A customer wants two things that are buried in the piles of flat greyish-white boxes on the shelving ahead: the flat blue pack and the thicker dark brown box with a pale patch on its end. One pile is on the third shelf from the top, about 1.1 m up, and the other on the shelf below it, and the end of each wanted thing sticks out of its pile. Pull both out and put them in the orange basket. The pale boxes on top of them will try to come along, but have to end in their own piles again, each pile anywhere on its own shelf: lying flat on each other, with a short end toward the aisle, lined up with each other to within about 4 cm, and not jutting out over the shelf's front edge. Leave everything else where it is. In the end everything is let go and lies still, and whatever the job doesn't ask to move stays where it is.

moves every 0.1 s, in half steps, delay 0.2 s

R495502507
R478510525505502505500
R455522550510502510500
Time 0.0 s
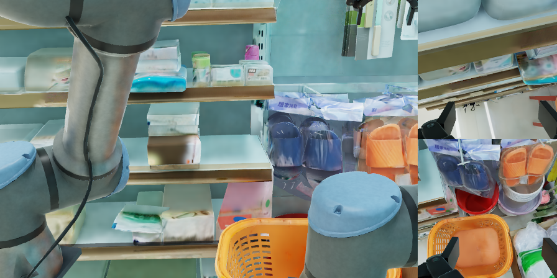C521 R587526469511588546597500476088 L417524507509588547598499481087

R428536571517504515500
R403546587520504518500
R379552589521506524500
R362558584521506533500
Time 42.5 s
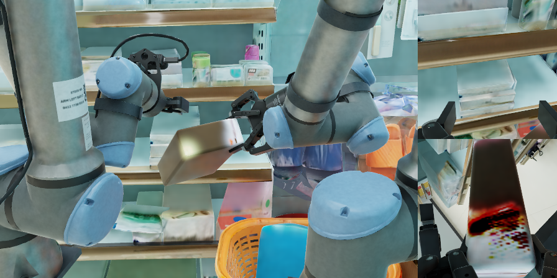C521 R509586469419554521532572438062 L473580503516547587599497484087

R507498496493500495490 L501498494
R505498497493502497490 L501496496
R505498497493502495490 L501498496
R505500497495502497490 L499496496
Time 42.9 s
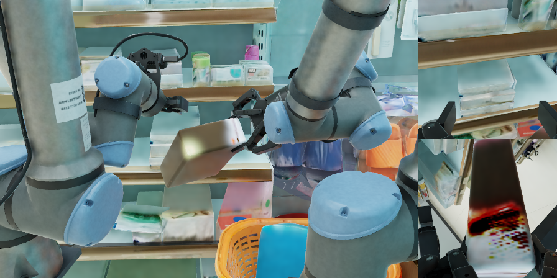C521 R510585469420556519533569436062 L473579502516547587599497484087

R505500497495500497490 L499498496
R504500497 L499498496
R504498497495500497490 L501498496
R504498497 L501498496
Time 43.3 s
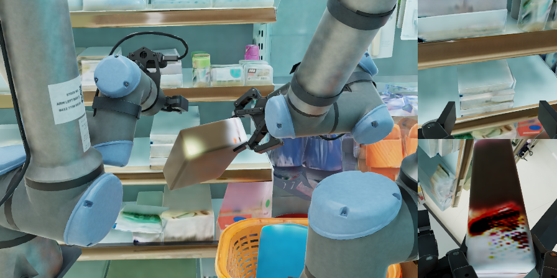C521 R511585468421558518534567434062 L472579502516547587599497484087

R504498497495500497490 L501498496
R504500497495500497490
R504498497493500497490 L500498498
R504498499 L499498496
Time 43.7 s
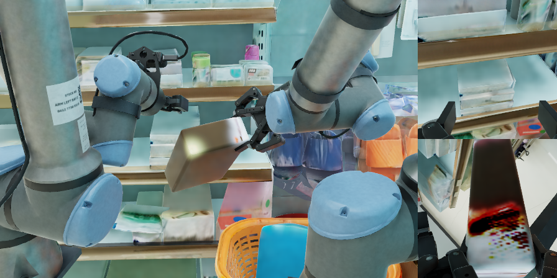C521 R512585467422560517535565432062 L472578501516547587599497484087

R504498499495500497490 L499498496
R504498499 L501498496
hold
hold
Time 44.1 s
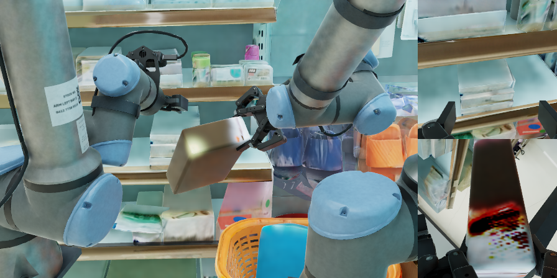C521 R513584467423562515536562430062 L472578500516547587599497484087

hold
hold
R513510506491508498490
R552534516468530492490
R605562526442558485490
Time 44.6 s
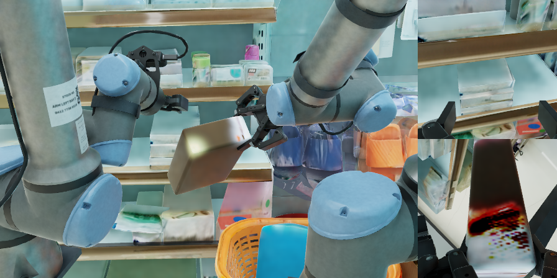C521 R513584467423562515536561430062 L472578500516547587599497484087

R645578520420578479490
R657580501416582480490
R642566484425574482490
R600544480451552487490
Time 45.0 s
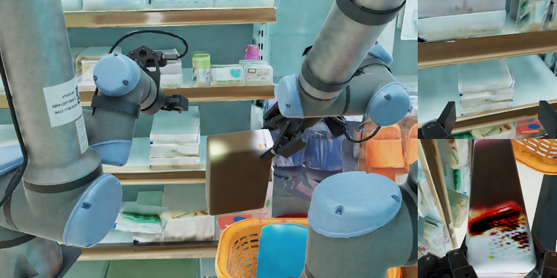C521 R535596470437577515504522403062 L472578500516547587599497484087

R547520489476524494490
R511506496494506499490
hold
hold
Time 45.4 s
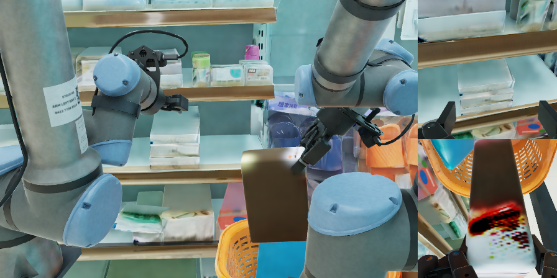C521 R547602468444582510483501401062 L472578500516547587599497484087

hold
R500506502
R500522512
R503546524
R503574534496500501490
R505598536
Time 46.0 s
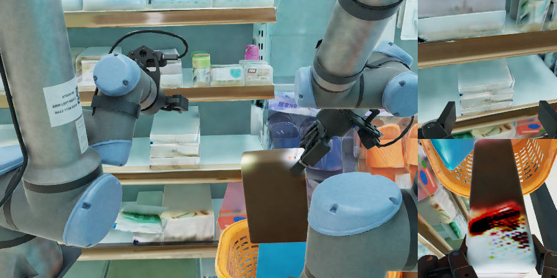C521 R547605470444582510483501401062 L472578500516547587599497484087

R505616536494500501490
R507632527
R505644517495500503490
R507648505
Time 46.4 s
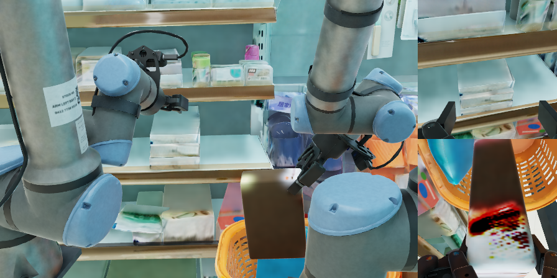C521 R548624476444582508483498402062 L472578500516547587599497484087

R504646491495500503490
R504636481494500501490
R503624473495500503490
R502604471
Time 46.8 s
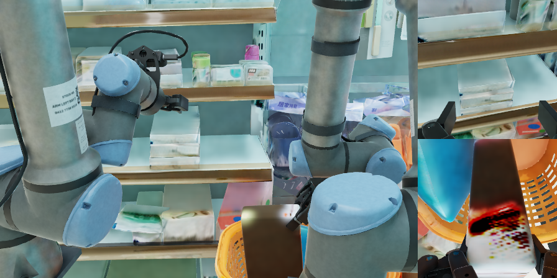C521 R549651476443582506483495402062 L472578500516547587599497484087

R500580471498500502490
R500548480
R500522490
R500504498
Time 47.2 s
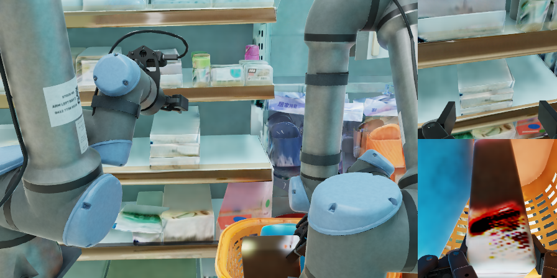C521 R549666471442581504483493402062 L472578500516547587599497484087

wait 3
R500502500
R500504500
R500506500
R500506500
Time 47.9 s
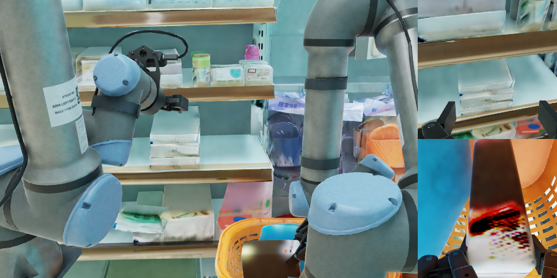C521 R549667471442581504483493402062 L472578500516547587599497484087

R500506500
R500506500
R500500500
hold
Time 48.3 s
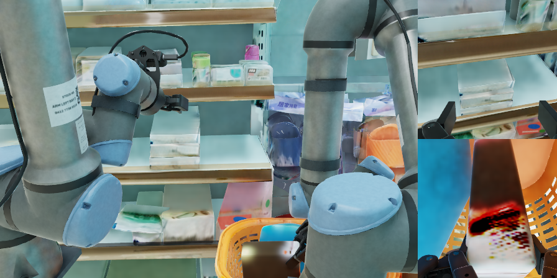C521 R549668471442581505483493402062 L472578500516547587599497484087

hold
hold
hold
R500502500500500500515
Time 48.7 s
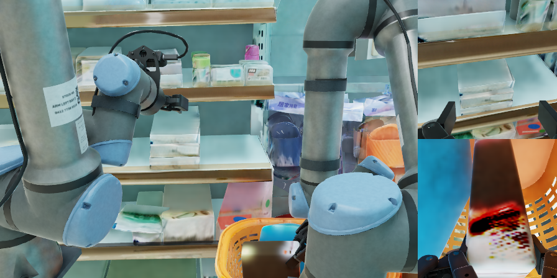C521 R549667471442581505483493402062 L472578500516547587599497484087

R500502500500500500515
R500500500500500500515
R500500500500500500509
hold
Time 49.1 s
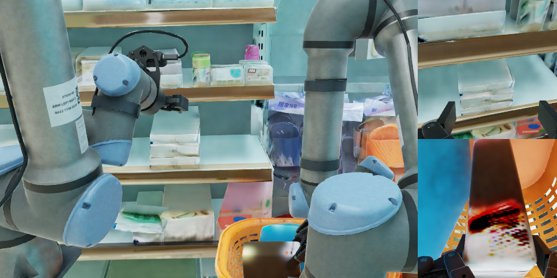C521 R549668471442581504483493402078 L472578500516547587599497484087

hold
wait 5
R498484500
R498468502
R497438505
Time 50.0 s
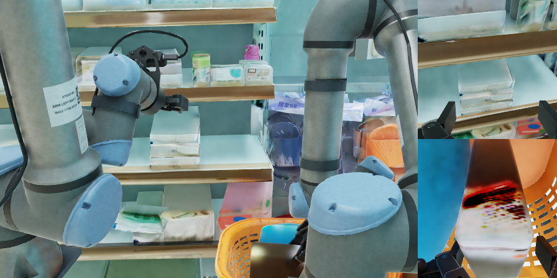C521 R549667471442581504483493402077 L472578500516547587599497484087

R495424507
R496396509
R496384513
R501378504500500500511
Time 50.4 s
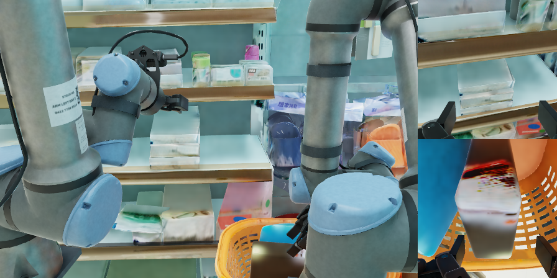C521 R549655472442581504483493402077 L472578500516547587599497484087

R501384494500500500511
R501402485500500500510
R502418487
R500456492
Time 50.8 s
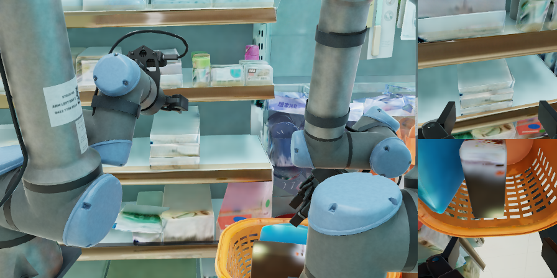C521 R548634472442581504483493402088 L472578500516547587599497484087

R501480496
hold
hold
hold
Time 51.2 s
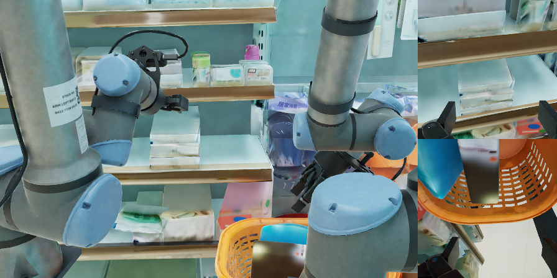C521 R549628471442581504483493402088 L472578500516547587599497484087

hold
hold
hold
hold
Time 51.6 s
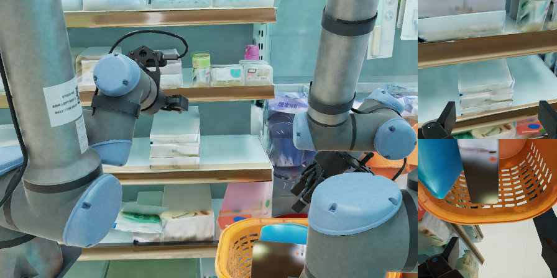C521 R549628471442581504483493402088 L472578500516547587599497484087

hold
hold
hold
hold
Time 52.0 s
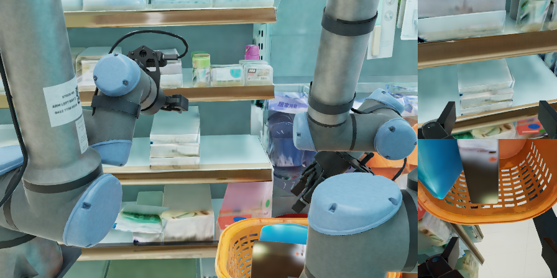C521 R549628471442581504483493402088 L472578500516547587599497484087

hold
hold
hold
hold
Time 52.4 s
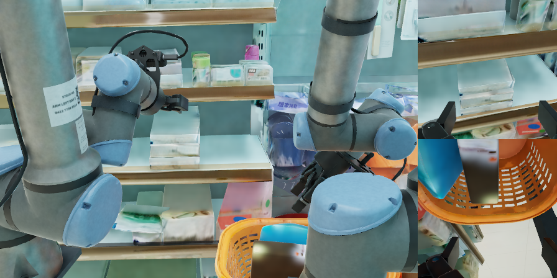C521 R549628471442581504483493402088 L472578500516547587599497484087

done
